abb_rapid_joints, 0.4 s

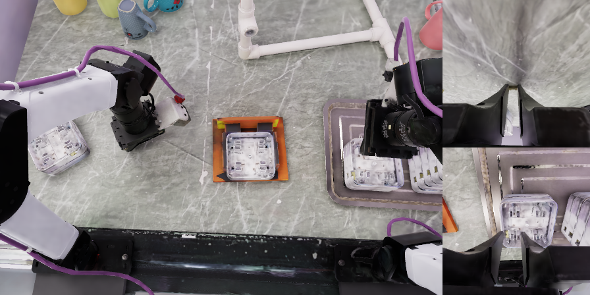R joints 10 66 46 -48 5 12, 218 -274 102, 37 -3 -93, -6 -100 0, 30. L joints -20 102 56 -46 -2 43, 250 241 13, -1 3 -100, -90 -44 0, 16. Camera -2 7 706, 34 3 -94, 3 -100 -2
T_ROB_R: MoveAbsJ [10.1,66.5,45.5,-48.2,5.3,12.3], vmax, fine, tool0;
T_ROB_R: g_MoveTo 30.2;
T_ROB_L: MoveAbsJ [-20.3,102.1,56.3,-46.5,-1.7,43.4], vmax, fine, tool0;
T_ROB_L: g_MoveTo 15.6;

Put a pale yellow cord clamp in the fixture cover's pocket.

T_ROB_L: MoveAbsJ [-22.9,99.8,60.8,-53.3,-1.5,37.9], vmax, fine, tool0;
T_ROB_L: g_MoveTo 9.1;
